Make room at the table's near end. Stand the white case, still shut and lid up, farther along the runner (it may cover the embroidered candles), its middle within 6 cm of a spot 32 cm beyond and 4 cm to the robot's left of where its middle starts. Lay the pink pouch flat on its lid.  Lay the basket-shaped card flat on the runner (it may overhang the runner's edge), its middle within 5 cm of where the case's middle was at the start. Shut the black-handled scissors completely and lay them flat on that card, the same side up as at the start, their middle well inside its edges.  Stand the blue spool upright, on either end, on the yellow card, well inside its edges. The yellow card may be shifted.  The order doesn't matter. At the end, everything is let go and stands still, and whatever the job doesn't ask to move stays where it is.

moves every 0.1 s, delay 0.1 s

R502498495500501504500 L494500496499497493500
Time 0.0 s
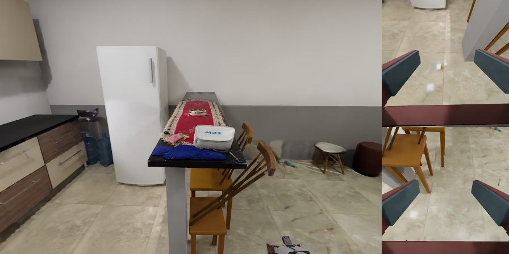C519 R598700404500565576600497502078e606661256 L403709390501565576600499500080e395663241 E500519

R508500488500502509500 L491497494499494486500
R512496480500502515500 L481494487497490476500
R516493474500502518500 L475492481495487468500
R521487466500503522500 L467488475494485465500
R522484459501503526500 L466485470494484462500
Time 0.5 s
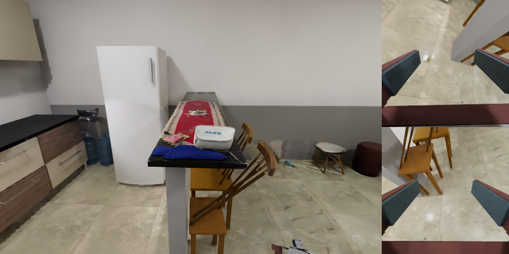C519 R600694396485562577597523500078e611661248 L395709382516567572589458519079e386661235 E500519

R526479453502503527500 L464480466495484463500
R527477449502504526500 L463477463494484464500
R528474449503504524500 L461471457495485464500
R527473448503503523500 L460465454497486465500
R528471449503503520500 L460460450498488469500
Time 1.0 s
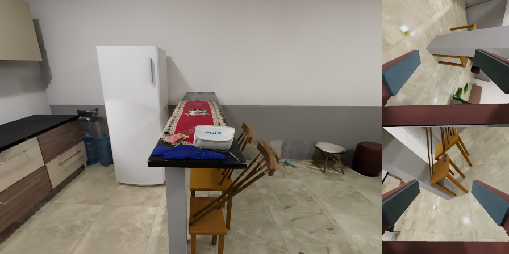C519 R610678372462543582574567500078e619658224 L377696362540554574530416545079e371655218 E500519

R528470450504504518500 L460455449499489472500
R528469451505504515500 L463452449499492477500
R527469451504503513500 L466450450500495482500
R527467452504502510500 L468447451501498488500
R526466452504502508500 L470446451501500492500
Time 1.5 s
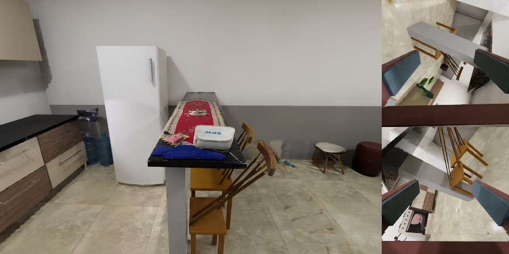C519 R623659347455522587551586505078e617653203 L359670334549534580484413547079e367645198 E500519

R526465453503501506500 L474443454499503496500
R525465454503501503500 L476441456498505500500
R524463456502500500500 L481437460495509506500
R523461457500498498500 L486434463493513511500
R521458458498496495500 L496430472490520518500
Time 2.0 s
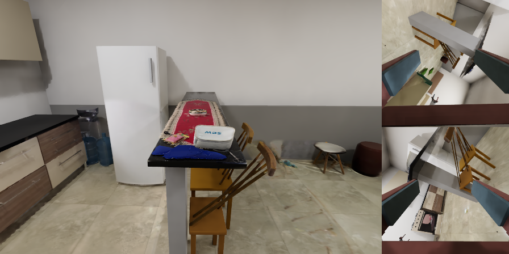C519 R634638323454513588545589511078e619644187 L347637309558538572488416553079e353629190 E500519

R519456459497495492500 L505427479487525523500
R515452463495492488500 L519431494487532528500
R512450466493489485500 L530437506488537531500
R503446474490484479500 L538447515490540532500
R496444481487480475500 L542454520492541532500
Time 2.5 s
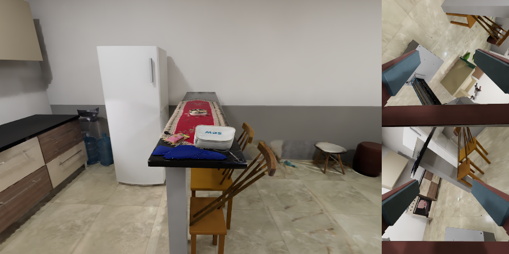C519 R640613303445530578560579512078e640624179 L355602302557578524556441558079e318593217 E500519

R485446492487476473500 L548461521494542532500
R477450502487474472500 L552465523497543530500
R467456509490472472500 L558470523500544527500
R460461514492471474500 L563473524502545525500
R454466517495470476500 L569477523506546520500
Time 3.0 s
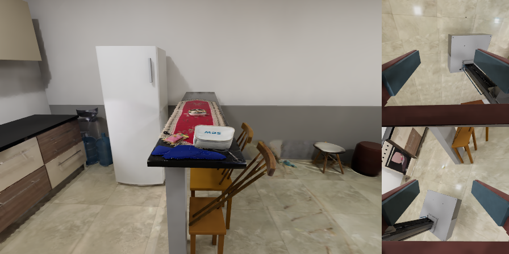C519 R628587300443572540582547533078e680584203 L382583313511599490599488492079e318546270 E500519

R449469519497469478500 L573480521508547516500
R445474519500471481500 L575483519510546510500e563452551
R443478518502472483500 L578486518511545505500e558466540
R441481516504473487500 L579488515512544500500
R439482515505473490500 L579487513513542496500
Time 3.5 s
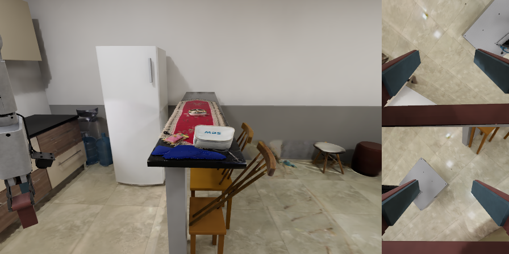C519 R601574309460591513565519573078e687544247 L422574323490599511557514419079e347517299 E500519

R440484513506474492500 L578486510513541492500
R439486512507476495500e465454549 L579485508513540490500
R446489510507480497500e468464537 L573484506513535489500e515501511
R453490507506483498500 L568484504513532488500e510504509
R464492505504487499500 L549487503510523491500
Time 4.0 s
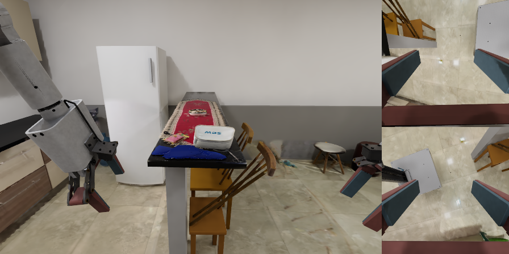C519 R572566315465593509530502596078e672521273 L463565329524592531494533406079e361515308 E500519

R474495504503491500500 L533493501506515494500
R487497502501496500500 L517497502503508497500
R496499501 L504500501
R498499501
R498499501
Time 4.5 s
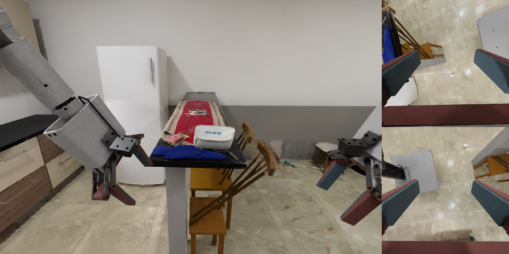C519 R563564316465593508519498598078e667517280 L475562329537587532479542412079e363518312 E500519

R498500501
hold
B505499501
B510499501
B515499501
B518498500
B519498500
B519498500
B519498500
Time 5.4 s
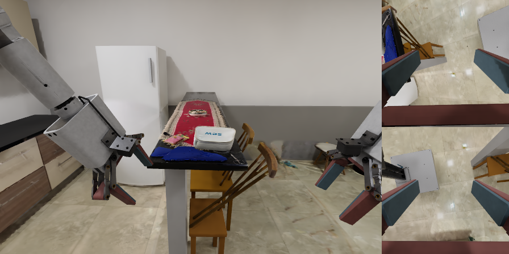C519 R563565320465593508519499598078e667517283 L475562333537587532479542412079e363518314 E500519

B519498500
B519498500
B520498500
B520498500
B520497500
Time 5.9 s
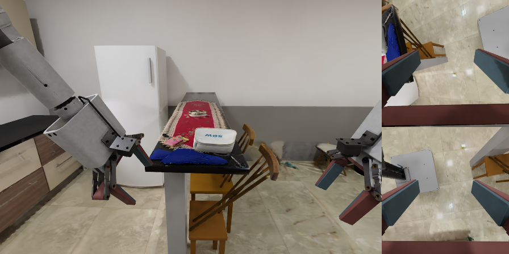C518 R565562318465593508519499598078e668515281 L476560331538587532479542412079e364516313 E500519

B519497500
B519497500
B519498500
B519498500
B519498500
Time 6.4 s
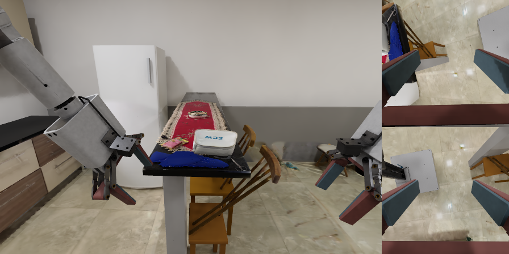C519 R566564320465593508519499598078e669516284 L478561333537587532479542412079e366517315 E500519

B519498500
B519498500
B519498500
B519498500
B519497500
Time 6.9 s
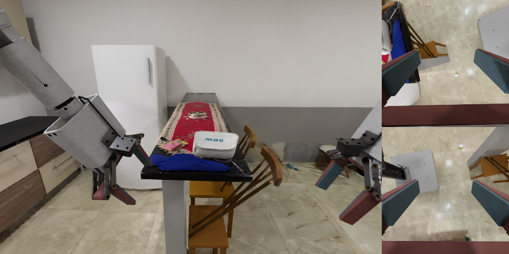C519 R563565318465593508520499598078e666518281 L475563332538587532478542412079e362519315 E500519

B519497500
B519497500
B520498500
B520498500
B520498500
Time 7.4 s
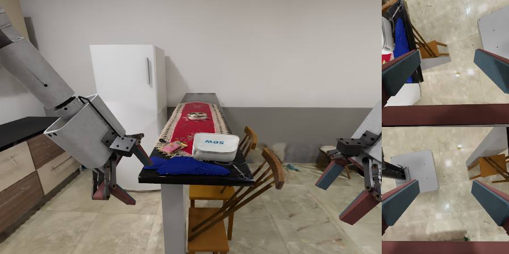C518 R564562317465593508520499598078e666515280 L476560331538587532478542412079e363516313 E500519

B519498500
B519498500
B519498500
B519498500
B519497500
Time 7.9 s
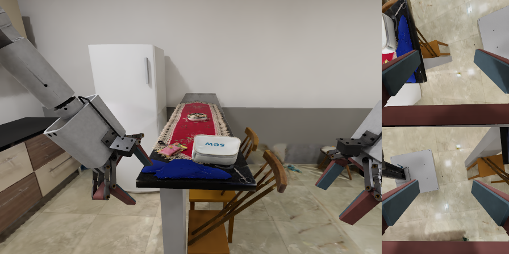C519 R564563317465593508519499598078e667515280 L476560330538587532478542412079e363516312 E500519

B519497500
B519497500
B519498500
B519498500
B519498500
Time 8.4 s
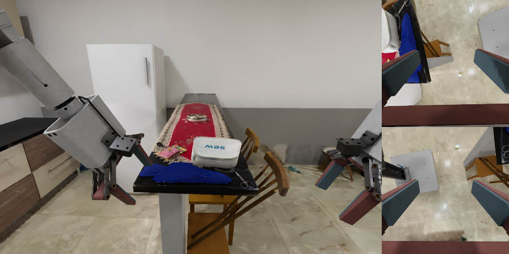C519 R565563320465593508519499598078e668515283 L477560333538587532478542412079e365516315 E500519

B519498500
B519498500
B519498500
B519498500
B520497500
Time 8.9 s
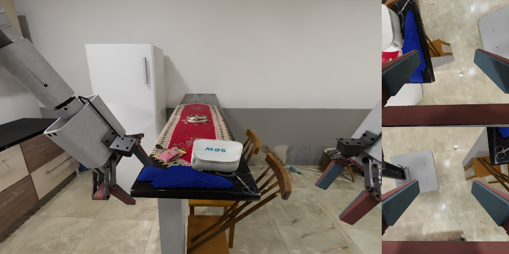C519 R563562316465593508519499598078e666515280 L475560329538587532479542412079e362516311 E500519

B520497500
B520497500
B519498500
B519498500
B519498500
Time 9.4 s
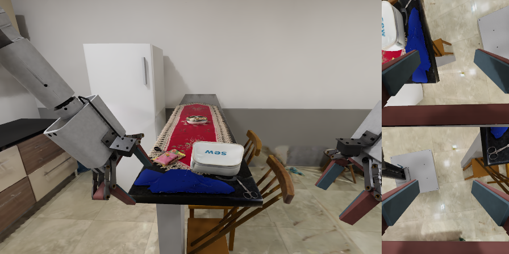C519 R564561319465593508520499598078e667514282 L476559332538587532478542412079e364515315 E500519

B519498500
B519498500
B519498500
B519497500
B519497500
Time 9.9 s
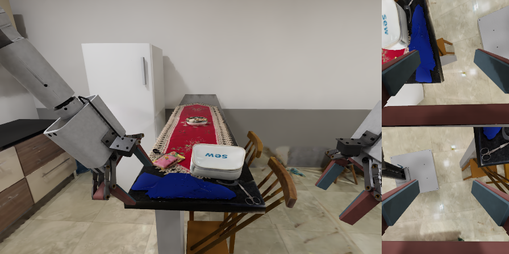C519 R567563316465593508518499598078e670516280 L479561328537587532479542412079e367517309 E500519

B519497500
B519498500
B519498500
B520498500
B520498500
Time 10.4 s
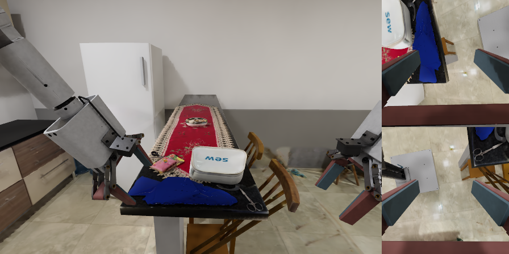C519 R565562319465593508518499598078e668515284 L476560331537587533480542412079e364516312 E500519

B520498500
B519498500
B519498500
B519497500
B519497500
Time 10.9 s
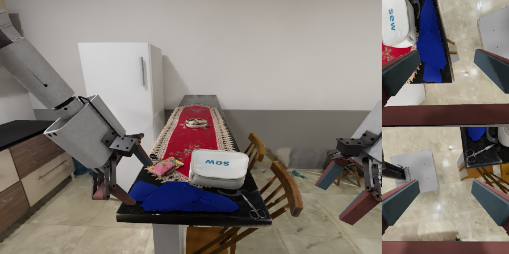C519 R562564319465593508520499598078e665516281 L474561333538587532477542412079e362517316 E500519

B519497500
B519498500
B519498500
B519498500
B519498500
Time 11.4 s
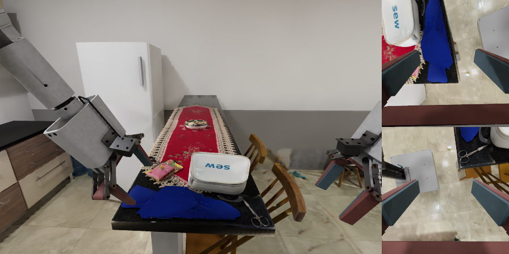C518 R562565320465593508519499598078e665518283 L474563333538587532478542412079e362519316 E500519

B519498500
B519498500
B519498500
B519497500
B520497500
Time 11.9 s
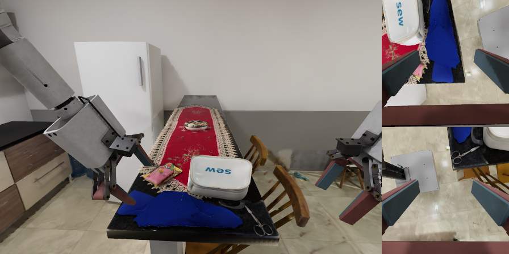C519 R563562317465593508520499598078e666514279 L475559330538587532478542412079e363515313 E500519

B520497500
B520498500
B519498500
B519498500
B519498500
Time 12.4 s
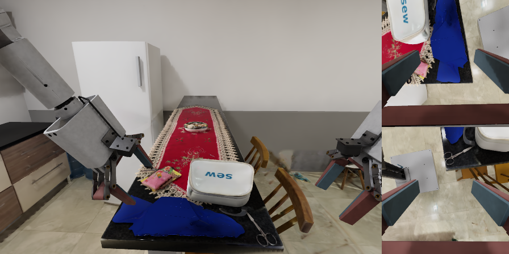C518 R564564319465593508517499598078e668516284 L476561330537587533480542411079e364517310 E500519

B519498500
B519498500
B519497500
B519497500
B519497500
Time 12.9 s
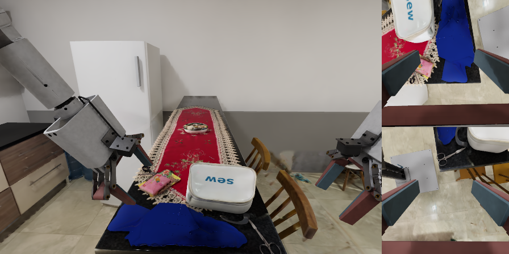C519 R564562317465593508519499598078e667514281 L476559330538587532478542412079e364515313 E500519

B519498500
B519498500
B519498500
B519498500
B519498500
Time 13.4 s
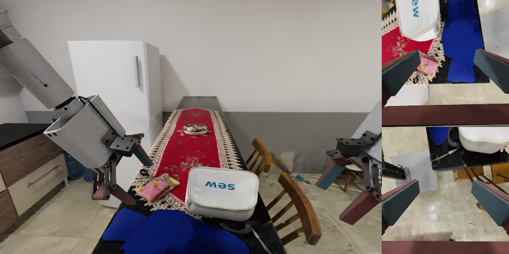C519 R565561321465593508519499598078e668514284 L476559334538587532479542412079e364515316 E500519

B519498500
B519498500
B520497500
B520497500
B520497500
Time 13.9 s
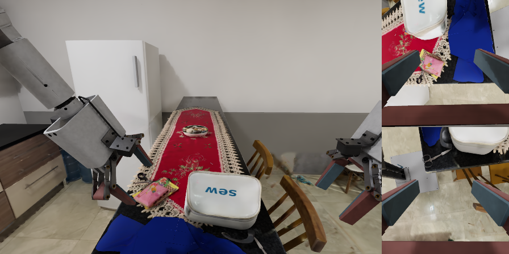C518 R564562320465593508518499598078e667514284 L476559332537587532479542412079e364515314 E500519

B519498500
B519498500
B519498500
B519498500
B519498500
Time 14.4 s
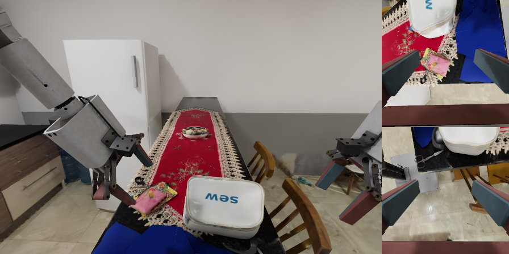C519 R565562315465593508518499598078e668515280 L477560328537587532479542412079e365516309 E500519

B519498500
B519497500
B519497500
B519497500
B519498500
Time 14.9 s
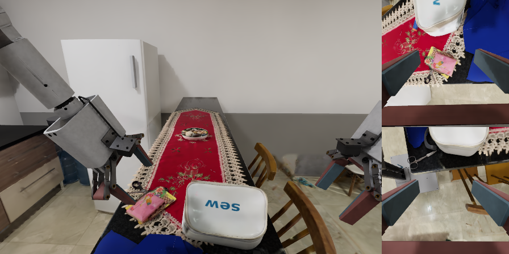C519 R563564317465593508519499598078e666517280 L475562330538587532478542412079e363518313 E500519

B519498500
B519498500
B520498500
B520498500
B520498500
